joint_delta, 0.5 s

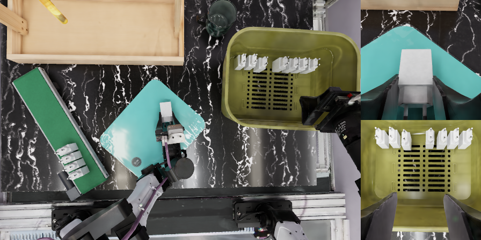R joints -5 75 77 -41 -1 -1, 360 -334 274, 77 -4 -63, -6 -100 0, 56. L joints -60 126 48 58 -65 -15, 341 19 36, 98 11 -14, 10 -99 -7, 36. Camera 313 0 741, 1 -4 -100, -2 -100 4

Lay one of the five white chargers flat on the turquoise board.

L498553510600480522489
